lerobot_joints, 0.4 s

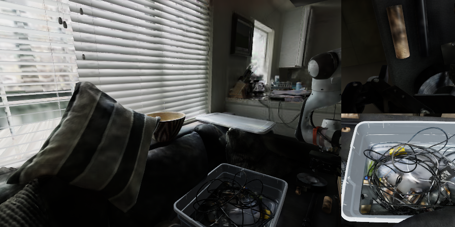R joints -52 58 -14 -114 44 166 1, 147 -499 -169, -4 1 -100, 97 -25 -4, 86. Camera 221 693 415, 66 -72 -21, -74 -67 -3
{"j1.pos": -51.7, "j2.pos": 57.5, "j3.pos": -14.4, "j4.pos": -114.4, "j5.pos": 44.3, "j6.pos": 165.6, "j7.pos": 0.9, "grip.pos": 99}

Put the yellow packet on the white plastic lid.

{"j1.pos": -35.4, "j2.pos": 50.4, "j3.pos": -21.9, "j4.pos": -123.2, "j5.pos": 47.0, "j6.pos": 161.2, "j7.pos": 23.5, "grip.pos": 100}
